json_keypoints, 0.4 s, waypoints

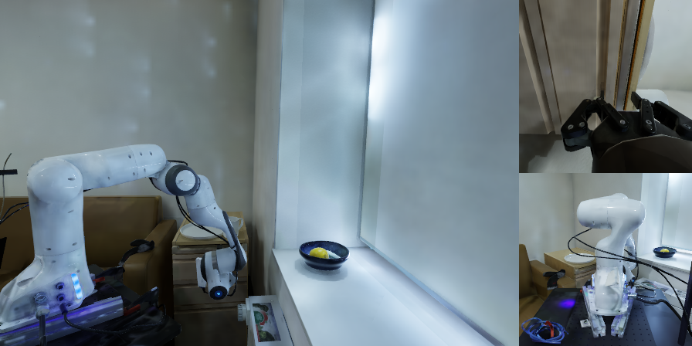R 670 73 141, 71 70 1, -1 -1 100, 61. Camera -207 -845 719, 79 60 -13, 61 -80 0
{"arm": {"points": [585.0, -11.9, 139.5, 670.4, 73.1, 100.3, 669.7, 72.4, 181.6]}}

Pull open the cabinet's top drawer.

{"arm": {"points": [594.2, -2.2, 139.2, 680.4, 82.1, 95.9, 679.6, 81.2, 185.6]}}
